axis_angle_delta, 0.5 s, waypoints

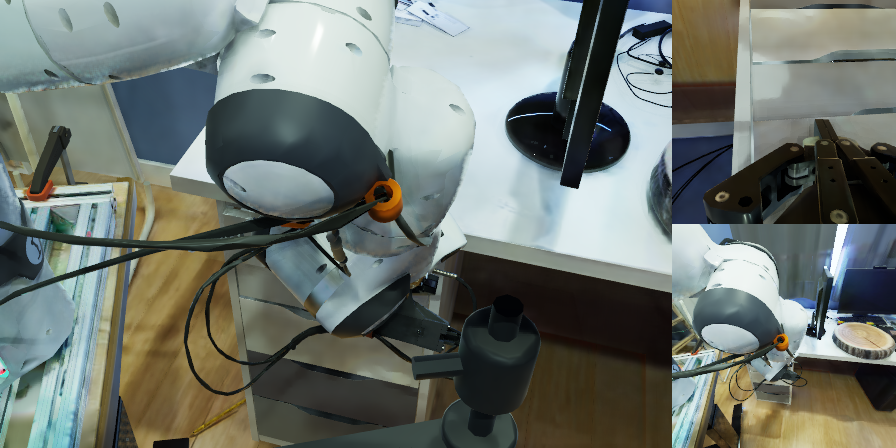R 452 208 -121, 10 50 -86, -93 34 9, 0. Camera 280 -536 708, 9 73 -68, 99 -12 0

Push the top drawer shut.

position: 0.9 2.4 -0.6; rotation: 0.94 -0.26 -0.21 3.3; gripper: 0.0
